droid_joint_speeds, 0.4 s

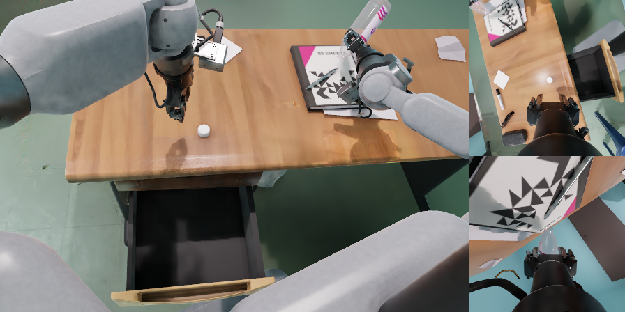R joints -47 24 2 98 -83 -19 -49, 604 -556 94, 80 -51 -32, 60 65 46, 63. L joints -50 -69 84 -88 -30 23 60, 527 -8 108, 14 -14 -98, -81 55 -20, 53. Camera 61 169 753, 42 -31 -86, -43 -90 11

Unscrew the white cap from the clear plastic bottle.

[0.00, 0.00, 0.00, 0.00, 0.00, 0.00, 0.00, 0.75, -0.04, 0.36, -0.07, -0.29, 0.09, -0.03, -0.14, 0.38]
